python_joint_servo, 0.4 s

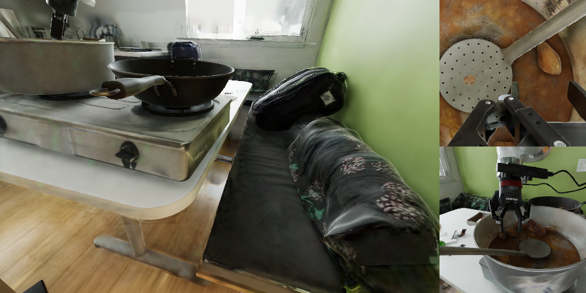R joints 14 27 22 -94 17 114 47, 494 425 258, -32 31 -90, 40 90 16, 60. Camera 259 -478 287, 71 50 -50, 60 -80 5
arm.servo_j([0.237, 0.466, 0.384, -1.649, 0.289, 1.992, 0.826])
arm.gripper.move(0.060)

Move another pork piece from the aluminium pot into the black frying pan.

arm.servo_j([0.251, 0.537, 0.395, -1.592, 0.322, 2.003, 0.842])
